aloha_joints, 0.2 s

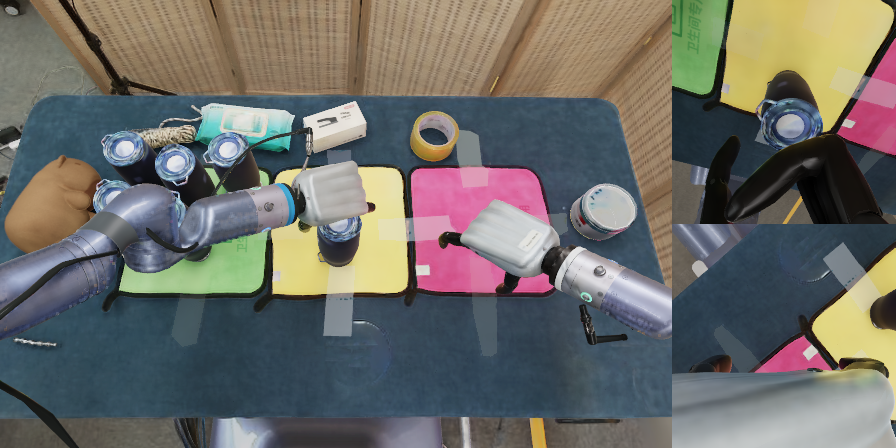R joints 58 -41 -4 -92 -113 43 34, 407 -223 229, -20 17 -97, 63 77 0, 93, tips -11 78 136, -19 155 142, -27 81 91, -40 84 74, -56 80 64. L joints -85 -71 -10 -68 126 21 -32, 489 -9 211, -14 -5 -99, 36 -93 0, 87, tips 21 76 136, 32 148 144, 34 79 85, 49 83 74, 61 81 59. Camera 229 -18 865, 35 1 -94, 3 -100 0
[-1.492, -1.246, -0.174, -1.195, 2.203, 0.370, -0.557, 0.86, 0.021, 0.076, 0.136, 0.032, 0.148, 0.144, 0.034, 0.079, 0.085, 0.049, 0.083, 0.074, 0.061, 0.081, 0.059, 1.017, -0.723, -0.068, -1.605, -1.969, 0.750, 0.586, 0.90, -0.011, 0.078, 0.136, -0.019, 0.155, 0.142, -0.027, 0.081, 0.091, -0.040, 0.084, 0.074, -0.056, 0.080, 0.064]

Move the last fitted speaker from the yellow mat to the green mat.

[-1.511, -1.267, -0.167, -1.169, 2.205, 0.368, -0.567, 0.92, 0.021, 0.076, 0.136, 0.033, 0.148, 0.144, 0.034, 0.079, 0.085, 0.049, 0.083, 0.074, 0.061, 0.081, 0.059, 1.012, -0.716, -0.082, -1.590, -1.997, 0.773, 0.606, 0.97, -0.011, 0.078, 0.136, -0.019, 0.155, 0.142, -0.027, 0.081, 0.091, -0.040, 0.084, 0.074, -0.056, 0.080, 0.064]
